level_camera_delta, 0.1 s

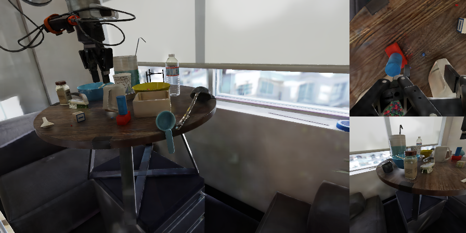R -243 96 597, 3 100 1, -82 2 58, 53. Camera 241, -2 37 93, 100 5 0

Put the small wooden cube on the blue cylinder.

R460504504499501503501
